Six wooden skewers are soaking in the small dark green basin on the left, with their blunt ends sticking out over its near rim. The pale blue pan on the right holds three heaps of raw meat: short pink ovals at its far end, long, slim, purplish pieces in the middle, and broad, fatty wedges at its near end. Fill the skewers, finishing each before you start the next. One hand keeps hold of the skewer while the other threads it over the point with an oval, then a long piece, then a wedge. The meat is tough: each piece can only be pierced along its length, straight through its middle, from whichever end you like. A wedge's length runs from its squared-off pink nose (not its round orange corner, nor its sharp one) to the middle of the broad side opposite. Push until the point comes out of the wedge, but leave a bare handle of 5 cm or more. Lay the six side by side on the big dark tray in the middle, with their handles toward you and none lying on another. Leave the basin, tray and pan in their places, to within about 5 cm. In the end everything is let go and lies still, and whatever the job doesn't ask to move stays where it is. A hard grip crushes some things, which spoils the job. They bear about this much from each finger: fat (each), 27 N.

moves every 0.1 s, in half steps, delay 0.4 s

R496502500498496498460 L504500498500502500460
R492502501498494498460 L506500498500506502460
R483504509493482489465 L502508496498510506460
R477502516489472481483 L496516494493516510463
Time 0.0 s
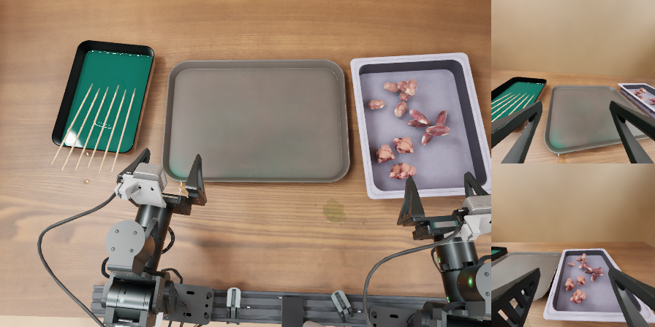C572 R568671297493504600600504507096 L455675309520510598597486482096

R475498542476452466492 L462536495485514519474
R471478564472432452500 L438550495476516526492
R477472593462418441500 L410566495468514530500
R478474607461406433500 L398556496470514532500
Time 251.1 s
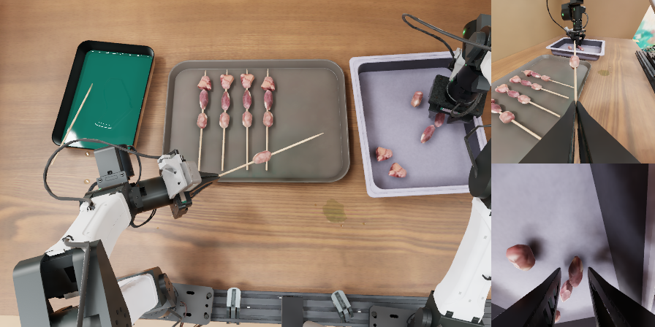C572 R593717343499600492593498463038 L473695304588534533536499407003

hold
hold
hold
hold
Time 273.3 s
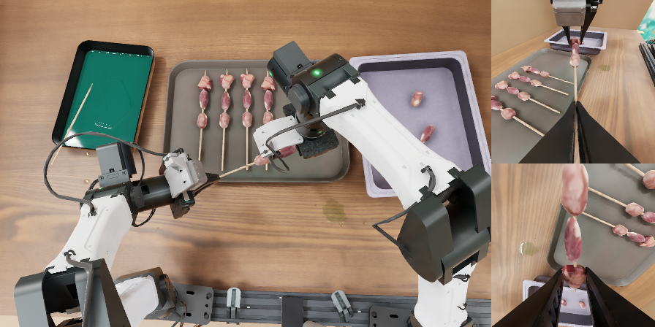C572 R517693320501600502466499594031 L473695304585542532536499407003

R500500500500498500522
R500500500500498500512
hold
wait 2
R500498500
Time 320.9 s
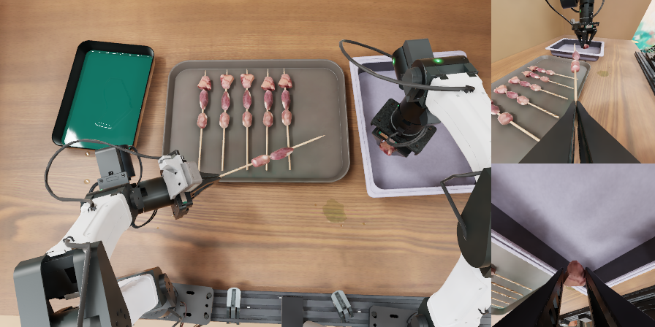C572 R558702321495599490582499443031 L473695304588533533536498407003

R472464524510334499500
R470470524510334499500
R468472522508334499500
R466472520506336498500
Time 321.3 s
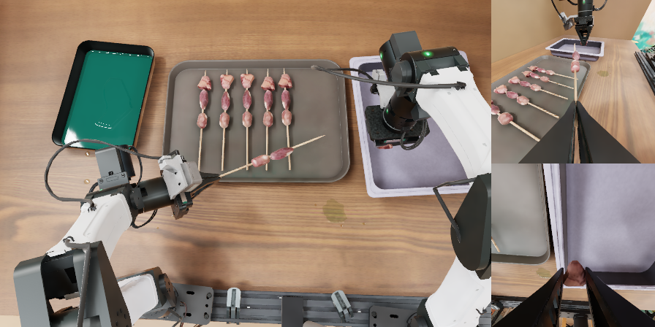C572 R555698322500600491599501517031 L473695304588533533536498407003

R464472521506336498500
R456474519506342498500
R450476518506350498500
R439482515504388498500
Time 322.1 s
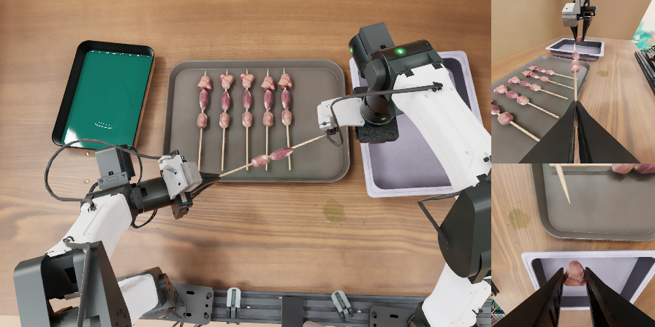C572 R545692325504600501490500599031 L473695304588533533536498407003

R479494508502492500500
R487494507502494500500
R487494507502494498500
R489494507502494498500
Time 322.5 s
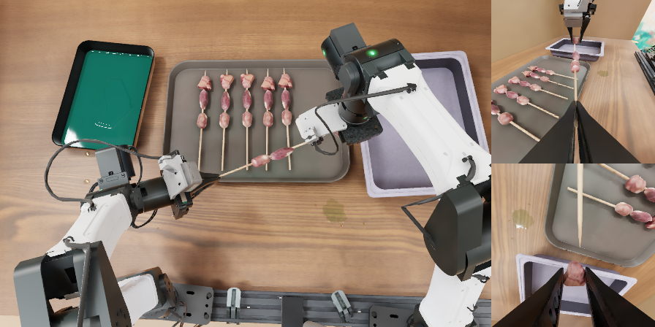C572 R535692325504600502467500594031 L473695304588533533536498407003

R487494507
R492496505
R496498502
hold
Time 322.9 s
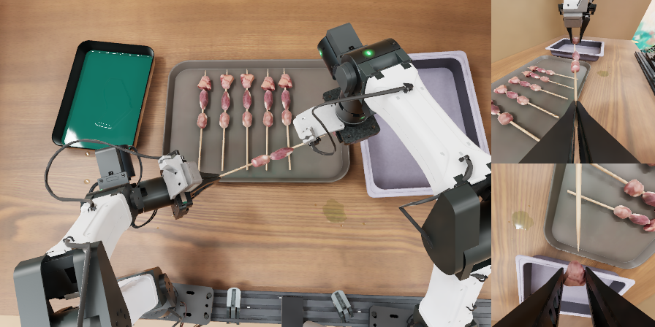C572 R535692326504600502467500594031 L473695304588533533536498407003

hold
hold
hold
R500502500
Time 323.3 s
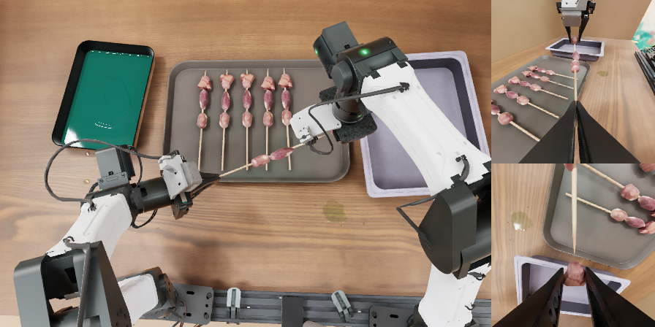C572 R534691326504600503465499594031 L473695304588533533536498407003

R498502500
R496502498
R492502497
R490504495
R488504495
R486504495500504502500
R481504493500506504500
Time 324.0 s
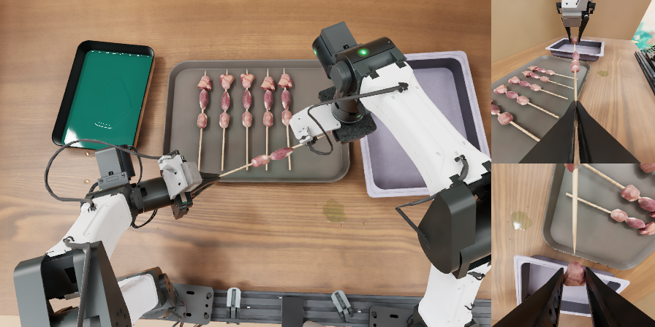C572 R534691326504600503464499593031 L473695304588533533536498407003

R473504488498508506500
R459504481495508510500
R448504478495510514500
R447504480495508514500
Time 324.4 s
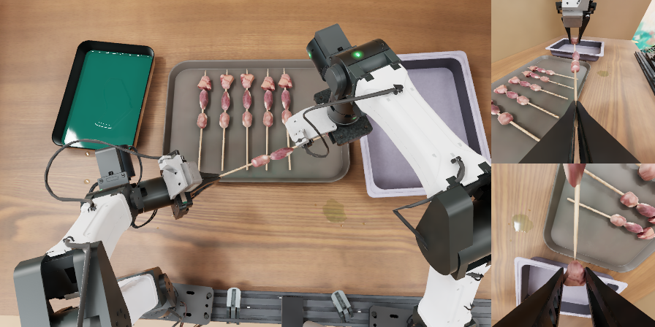C572 R532691325504600503463499593031 L473695304588533533536498407003

R451504480495508510500
R461504485497506508500
R469502490497506508500
R479500492497506508500
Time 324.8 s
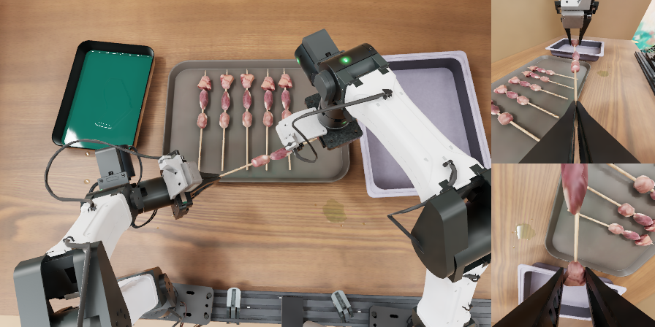C572 R527692323503600502463499593031 L473695304588533533536498407003

R480500494497506508500
R482500495497504508500
R484500497497504508500
R486500497497504508500
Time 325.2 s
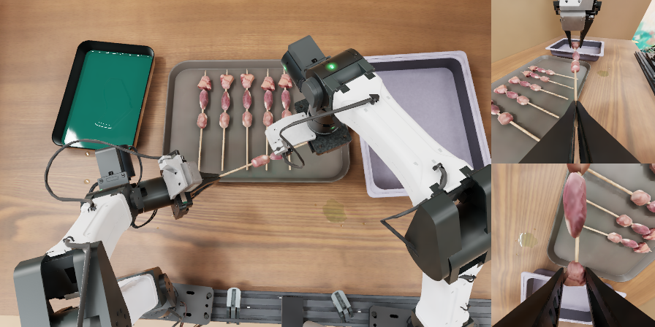C572 R522692321502600501464499593031 L473695304588533533536498407003

R488500497497504508500
R488500497499504508500
R490498497500504506500
R494500498
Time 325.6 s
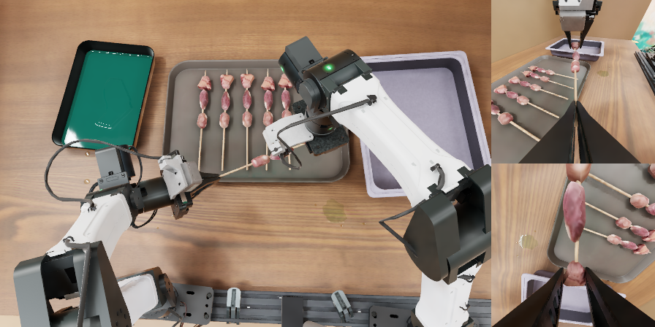C572 R521692321502600501464499593031 L473695304588533533536498407003

hold
hold
hold
hold
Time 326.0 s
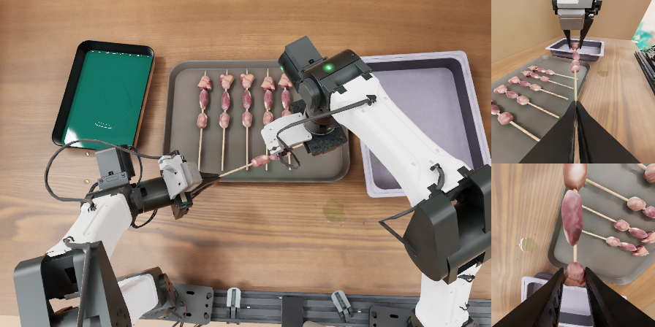C572 R520692321499600501466499594031 L473695304588533533536498407003

hold
R502500498500500498522
R502500498498500498522
R502500498500500498512
hold
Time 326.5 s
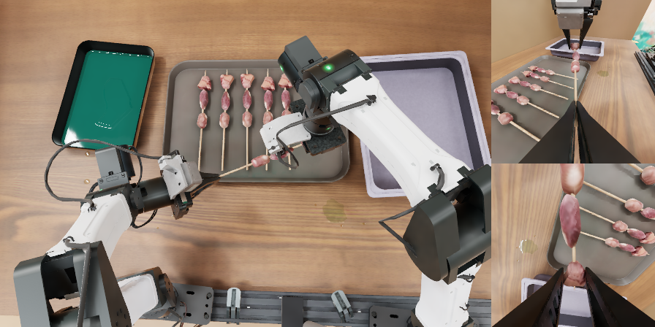C572 R520692321498600501466499594031 L473695304588533533536498407003

R504500498
R504498498
R504498500
R504496502
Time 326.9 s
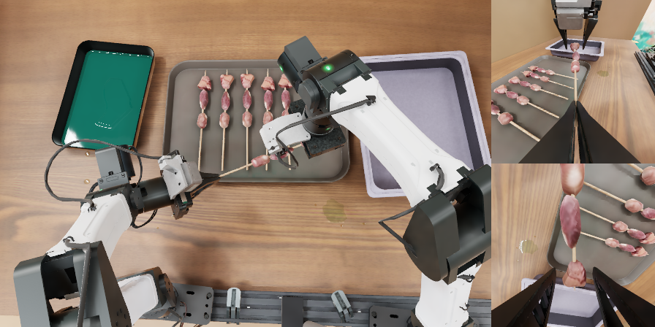C572 R519692321498600501466499594052 L473695304588533533536498407003

R508482505
R514466507
R545450511504506500500
R575436520508514503500
R621442513508526501500 L502504498492496499498
R650450505508534501500 L502506498484492499498
R665468494506536498500 L510512505476478500498
R665480492504536496500 L517518509470466502498
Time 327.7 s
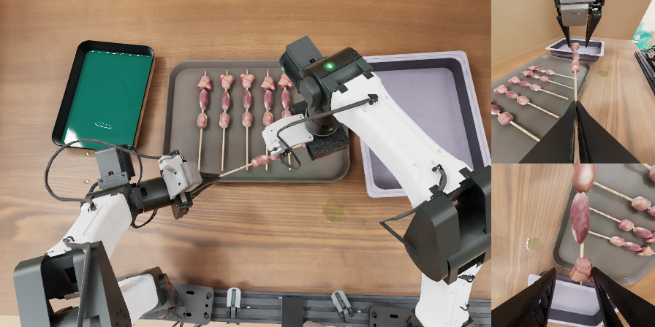C572 R522690319500600497468503595052 L473695304588533533536498407003

R653486492504534496500 L534516523466446501498
R641486493504532496500 L543516539464428499498
R605486496506522496500 L553508548468412496498
R576488498504514496500 L548508558472400494498
